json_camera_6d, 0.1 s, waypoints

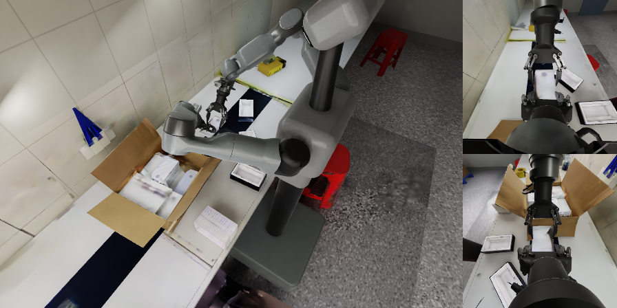R -99 -161 1320, -30 88 37, -84 -42 33, 82. L -115 -138 1310, 32 11 94, 84 43 -33, 72. Camera 1163, 0 -61 -79
{"right": {"position": [-0.099, -0.161, 1.320], "rotation": [-0.448, 0.214, -0.868, -0.843, -0.424, 0.330], "gripper": 0.082}, "left": {"position": [-0.115, -0.138, 1.310], "rotation": [0.439, -0.898, -0.045, 0.841, 0.428, -0.332], "gripper": 0.072}}

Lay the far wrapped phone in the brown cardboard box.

{"right": {"position": [-0.096, -0.177, 1.315], "rotation": [-0.450, 0.213, -0.867, -0.841, -0.428, 0.331], "gripper": 0.083}, "left": {"position": [-0.115, -0.138, 1.310], "rotation": [0.434, -0.899, -0.054, 0.841, 0.426, -0.334], "gripper": 0.058}}
